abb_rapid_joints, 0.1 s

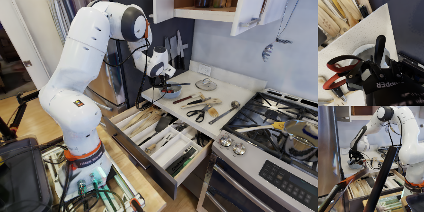R joints 11 35 13 -112 12 172 38, 657 288 81, 33 29 -90, 43 80 42, 46. Camera -36 -496 639, 52 63 -58, 76 -65 -2
MoveAbsJ [10.9,35.1,13.1,-112.2,12.1,172.1,38.0], vmax, fine, tool0;
g_MoveTo 46.2;

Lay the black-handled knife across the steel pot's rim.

MoveAbsJ [12.1,35.1,11.7,-111.9,11.6,172.0,38.6], vmax, fine, tool0;
g_MoveTo 5.8;
